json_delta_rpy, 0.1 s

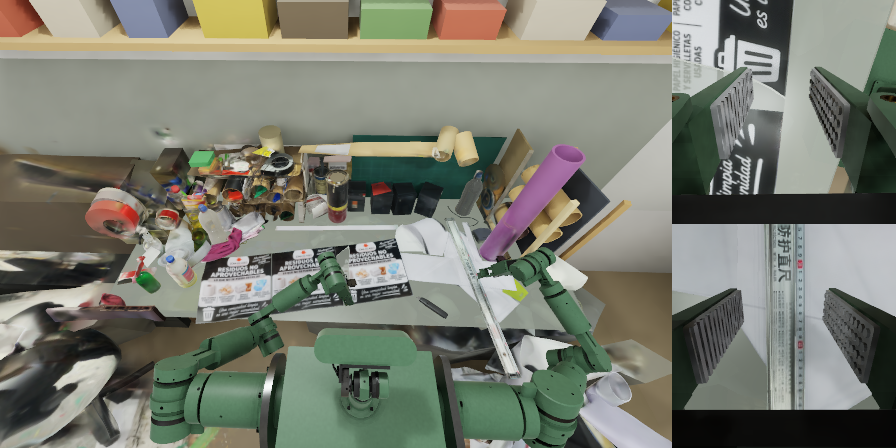R 509 -547 116, 33 3 -94, 11 -99 0, 54. L 417 11 63, 7 -24 -97, -96 -27 0, 39. Camera -90 38 1190, 62 3 -79, 4 -100 -1

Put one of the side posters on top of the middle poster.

{"right": {"grip": 0.66}, "left": {"position": {"x": 0.8, "y": -11.0, "z": -1.7}, "rotation": {"roll": 0.1, "pitch": 0.0, "yaw": -1.8}, "grip": 0.47}}
